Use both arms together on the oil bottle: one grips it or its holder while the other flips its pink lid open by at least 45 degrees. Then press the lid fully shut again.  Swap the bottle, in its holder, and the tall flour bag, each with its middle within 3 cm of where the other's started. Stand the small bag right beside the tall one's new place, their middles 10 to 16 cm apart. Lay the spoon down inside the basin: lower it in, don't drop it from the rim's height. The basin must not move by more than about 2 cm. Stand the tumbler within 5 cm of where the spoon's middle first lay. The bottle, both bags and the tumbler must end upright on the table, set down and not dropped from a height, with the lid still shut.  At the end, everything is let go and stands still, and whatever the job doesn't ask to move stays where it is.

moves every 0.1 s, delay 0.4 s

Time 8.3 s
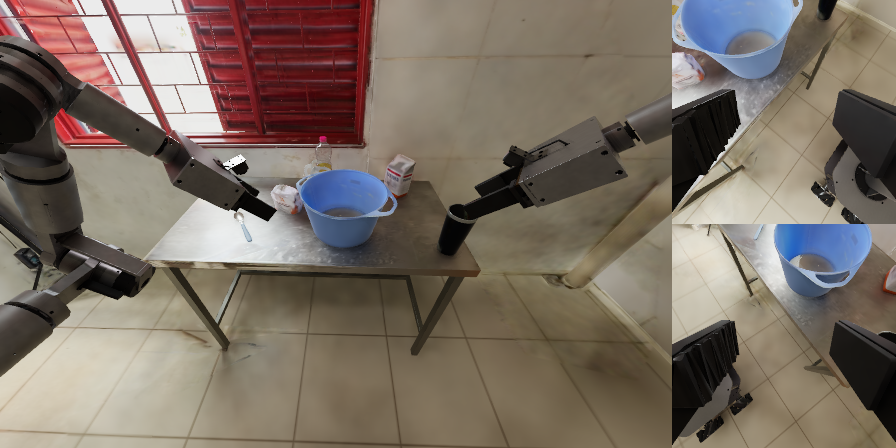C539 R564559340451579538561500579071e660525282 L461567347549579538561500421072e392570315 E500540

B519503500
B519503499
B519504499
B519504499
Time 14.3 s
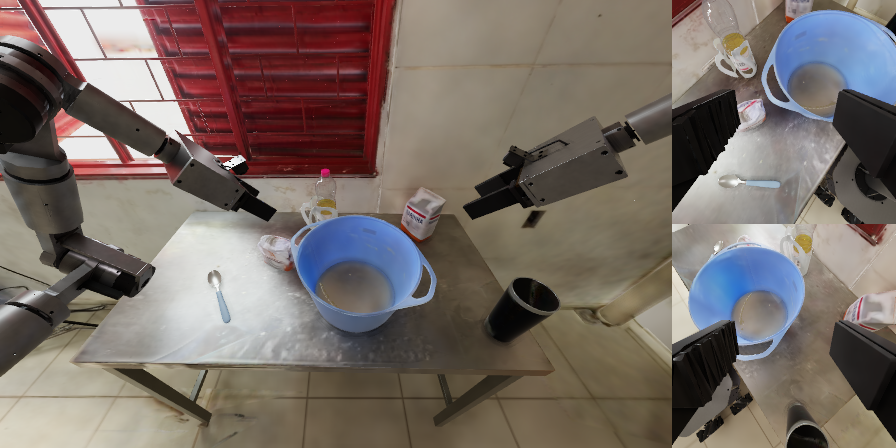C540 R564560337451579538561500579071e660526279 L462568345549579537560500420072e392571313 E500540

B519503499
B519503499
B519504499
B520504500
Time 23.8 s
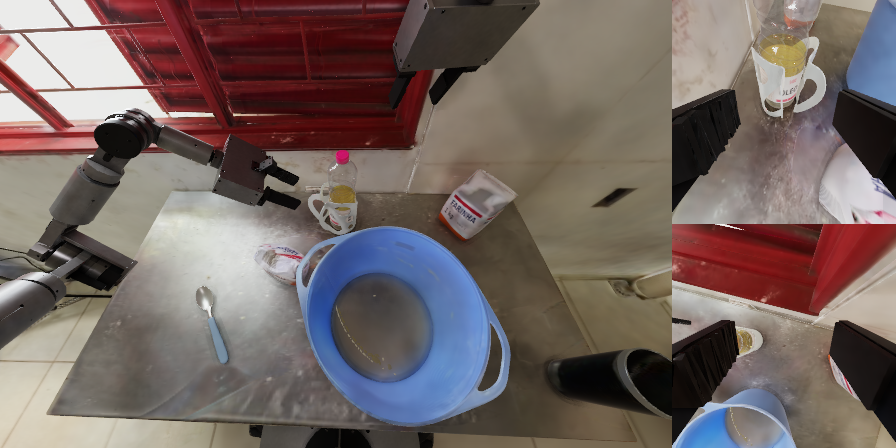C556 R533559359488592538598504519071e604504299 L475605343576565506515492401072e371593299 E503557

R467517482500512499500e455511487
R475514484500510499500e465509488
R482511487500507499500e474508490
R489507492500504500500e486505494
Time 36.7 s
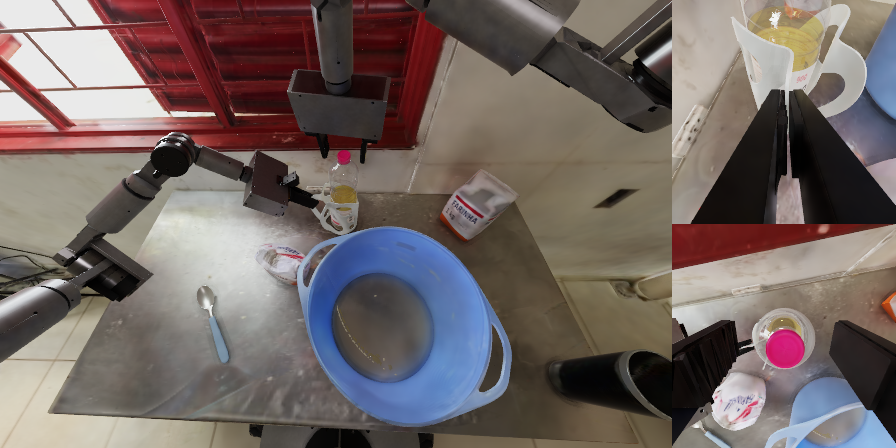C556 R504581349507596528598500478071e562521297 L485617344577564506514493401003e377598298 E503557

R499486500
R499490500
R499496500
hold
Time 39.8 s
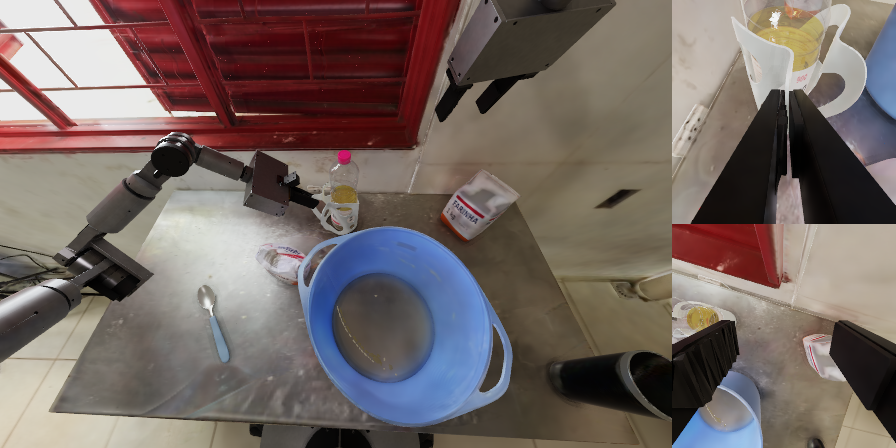C556 R560563353493594534596497527071e627505294 L485617344577564506514493401003e378598298 E503557

R524533480498494502500e526514481
R509512492e510506492
R502502498
hold
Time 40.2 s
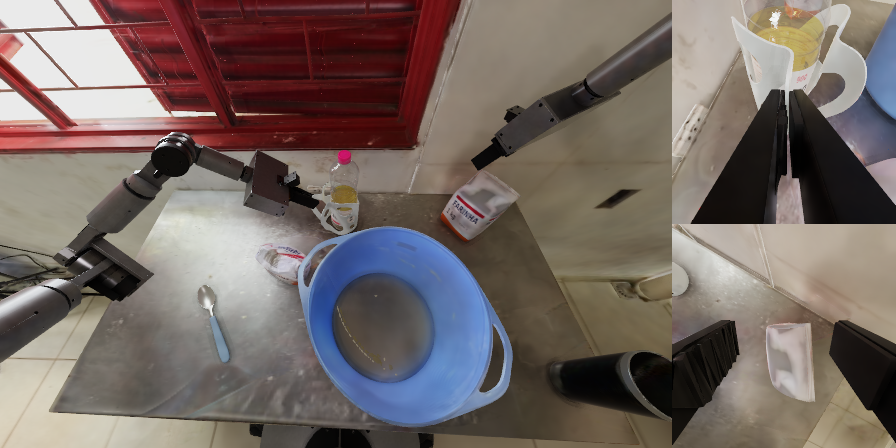C556 R586589349485594531588498548071e652514284 L485617344577564506514493401003e378598298 E503557

hold
hold
R499506500
R499512500
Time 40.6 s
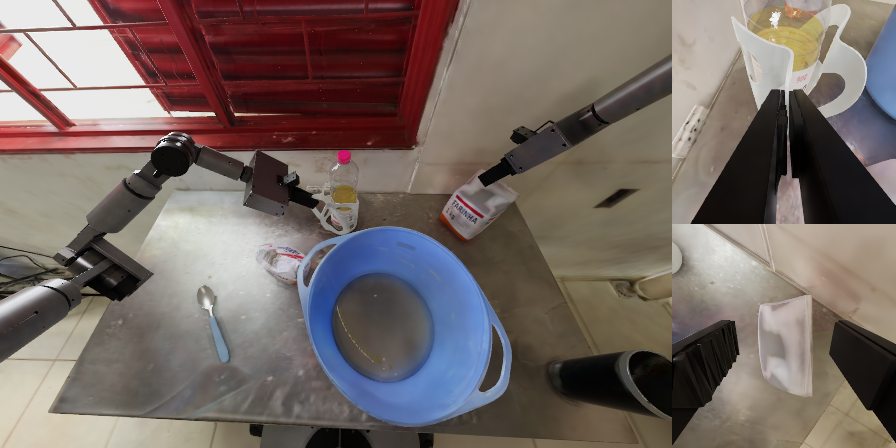C556 R589594346482594530586500551071e658517279 L485617344577564506514493401003e377598298 E503557

R500515499
R500515499
R500515500
R500515500
R500515499
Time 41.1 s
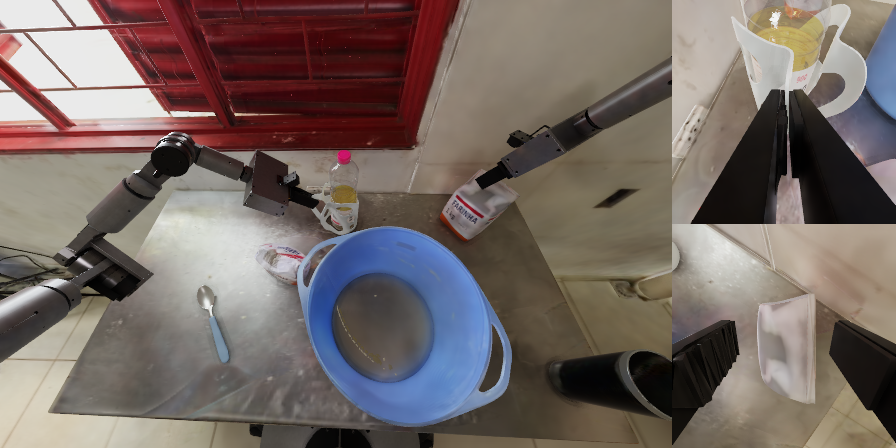C556 R589597346482594530586500552071e658518280 L485617344577564506514493401003e377598298 E503557

R500509499
R501508499
R500512500
R500515499
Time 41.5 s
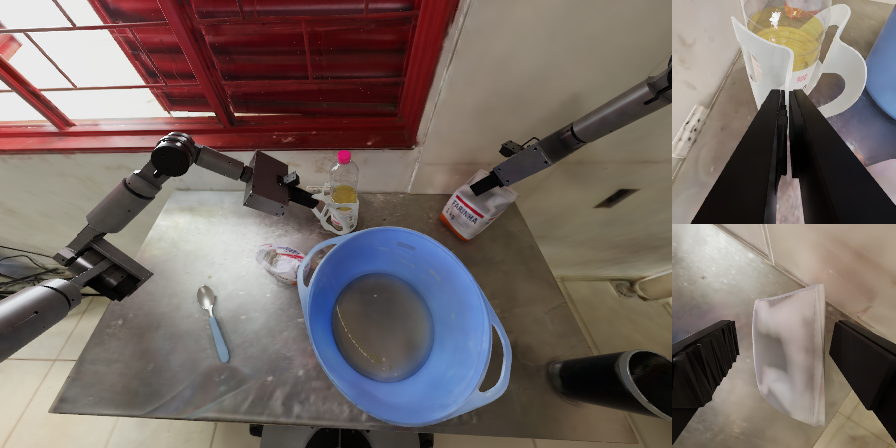C556 R589603346482594530586500551071e658519281 L485617344577564506514493401003e377598298 E503557

R500515499
R500515499
R500515499499499499500
R500514499
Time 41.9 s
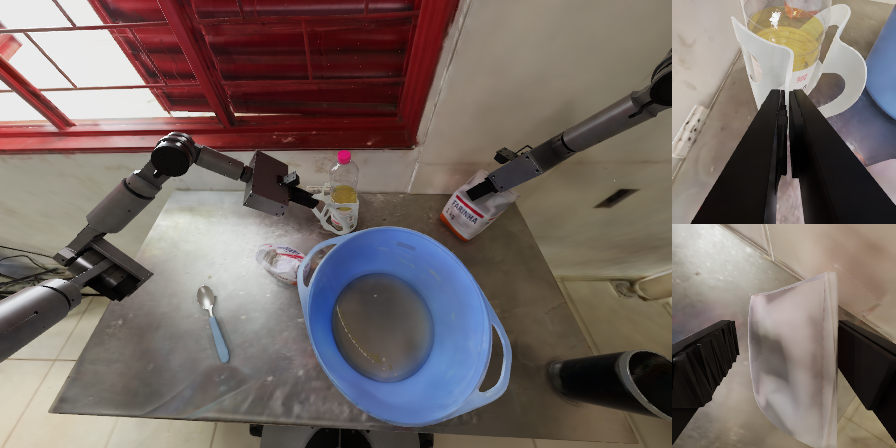C556 R589608346482594530586500551071e657520282 L485617344577564506514493401003e377598298 E503557

R500508499
R500506499
R500507500
R501505500500501500460
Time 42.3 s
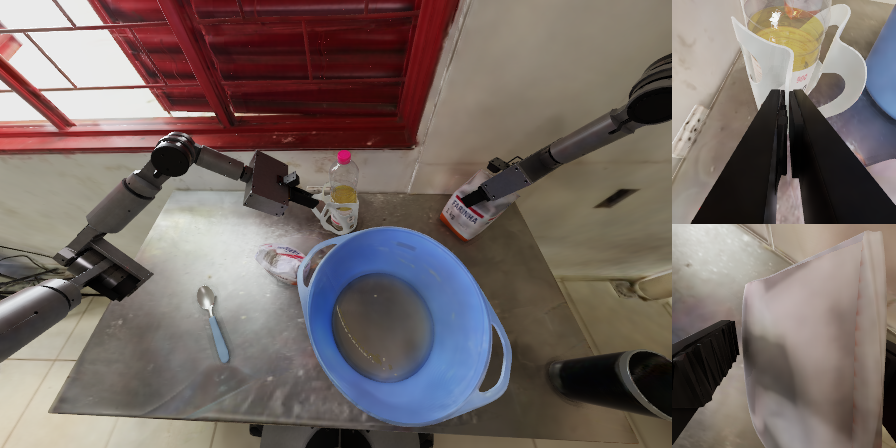C556 R588614345482594529585500552071e656521283 L485617344577564506514493401003e377598298 E503557

R501502499500501500460
R500500499500500500460
R500500500500500500460
R501500500500500500460
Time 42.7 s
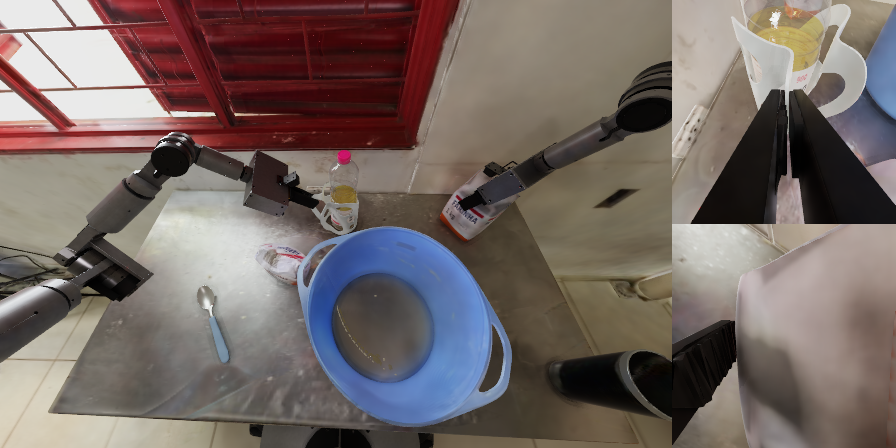C556 R588616345482594529585500552065e655521284 L485617344577564506514493401003e377598298 E503557

R501497500 L500497500
R500494500 L500494500
R500491500 L500490500
R500487500 L500487500
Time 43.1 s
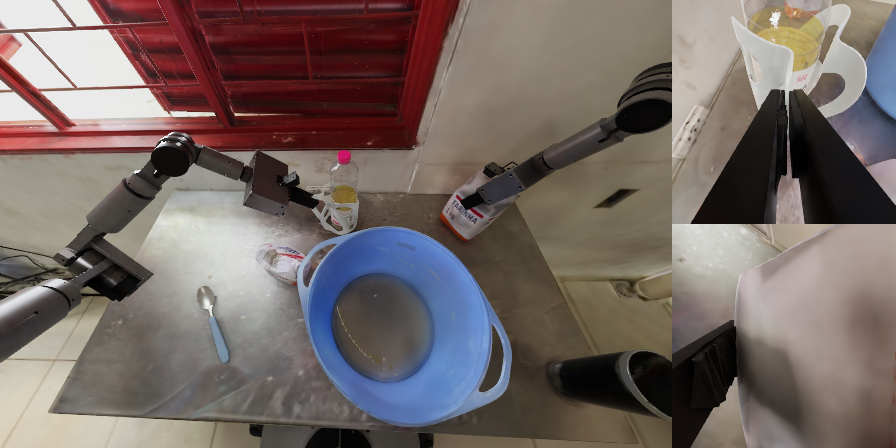C556 R588617345483594529585500552058e655521284 L485617344577564506514493401003e377598298 E503557

R499484501 L501486500
R499484501 L501485501
R499485501 L500484501
R499485501 L500484501
R499486501 L501486500
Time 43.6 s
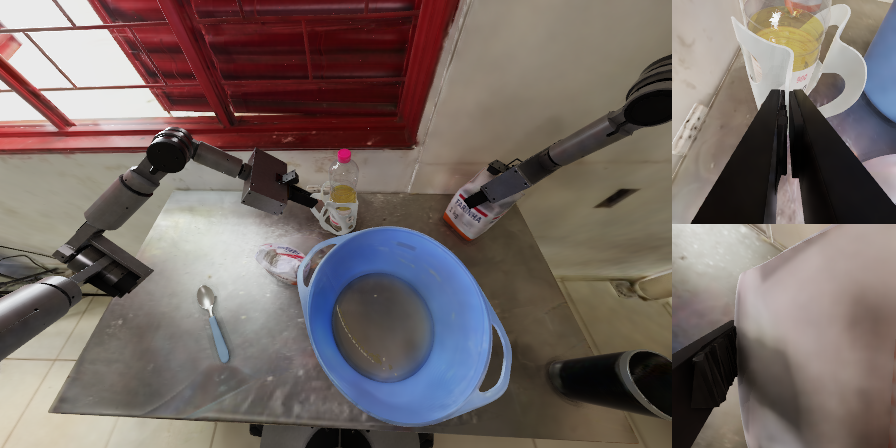C556 R589614344484595528585499552058e656521284 L484616344575565505514492401003e378597299 E503557

R499492501 L501492500
R499497501 L501497501
hold
hold
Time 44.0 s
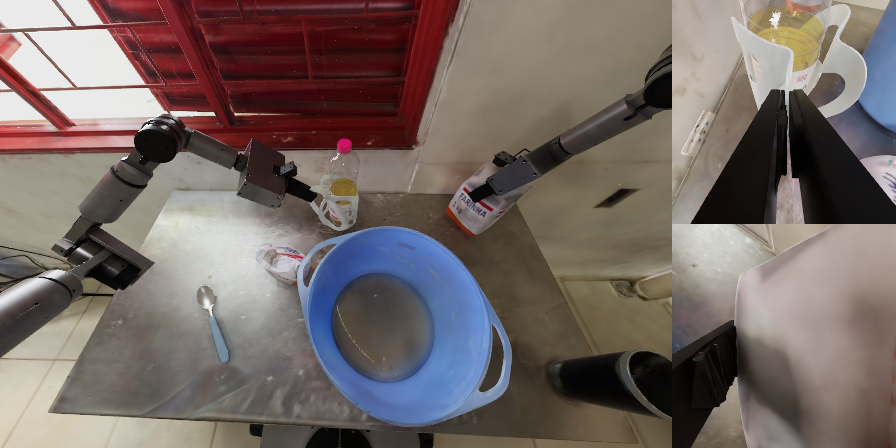C556 R589608344484595528585499552058e656519282 L484609344575565505514492401003e378594301 E503557

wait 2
R505496500e504501497
R517487497e513506487
R532476493e524512476
R544469488501501500490e530518466
R551467481e532525459
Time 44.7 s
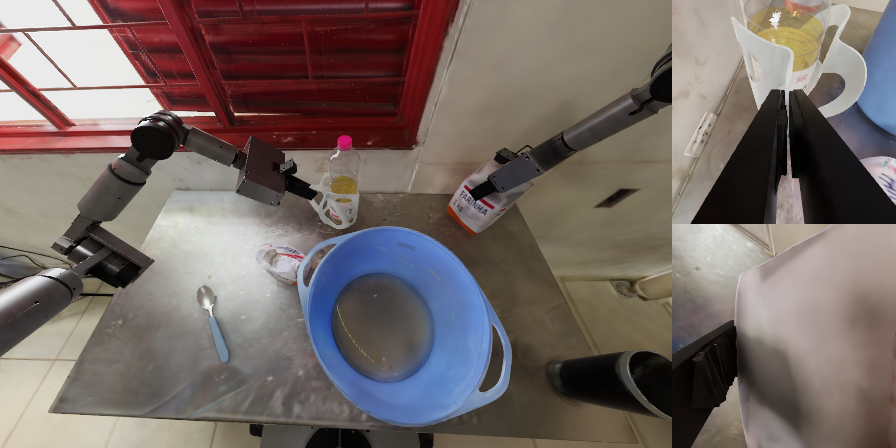C556 R589606345484594529585499552058e657519282 L485608344576565505514492401003e379593302 E503557

R555469475e530531456
R553473471e525534456
R546480470e519532461
R537490473e512527469
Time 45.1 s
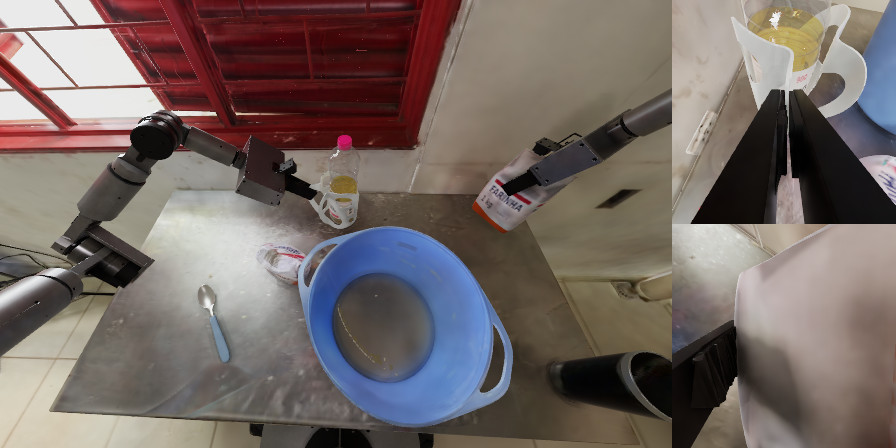C557 R600595341485595528586498552058e662525271 L480607346576565505513492401003e374593304 E503557

R521492484500500502490e506518482
R507497495e502506493
hold
hold
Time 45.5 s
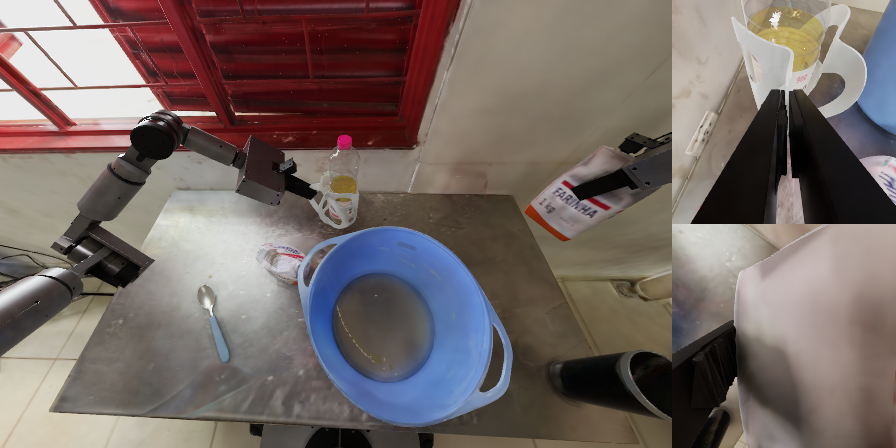C556 R624587329485595528586499551058e677537254 L484608344576565505514492401003e379593302 E503557

hold
hold
hold
hold
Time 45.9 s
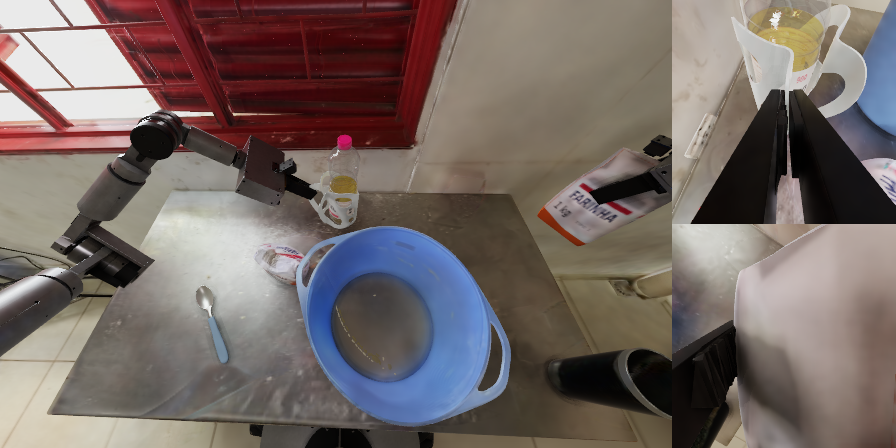C556 R629585325483594528586500551058e678542250 L484608344576565505514492401003e379593302 E503557

L506499500499499500498e503498502
L525497501498497500498e514493509
L548493502498495500498e529485517
L564490501499494500498e540477523
L571487499500494501498e546469524
L568487498501494502498e546465521
L562484499504495501498e543464517
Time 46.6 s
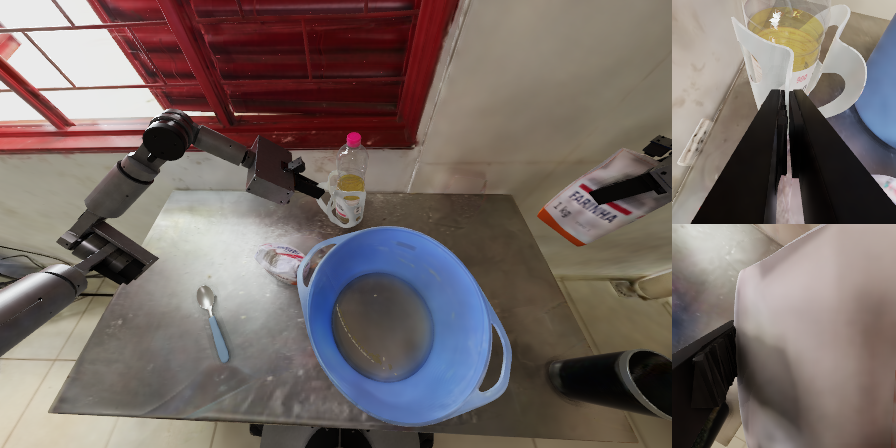C556 R629585325483594528586500552058e678542250 L492607345575565507518489402003e383591305 E503557

L547486499505496500498e533470511
L526492499503497500498e519482505
L509497500e507493502
L502499501
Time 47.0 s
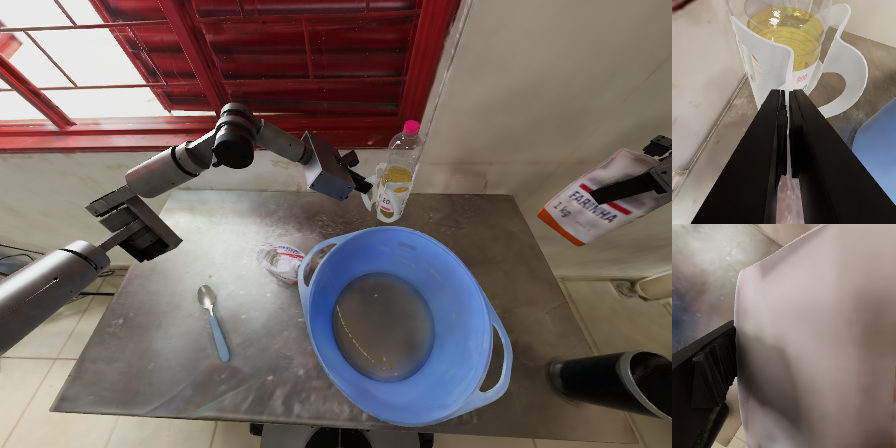C556 R629585325483594528586500552058e678542250 L521603344574566514528489405003e401580313 E503557

hold
hold
hold
L507502498e505498500
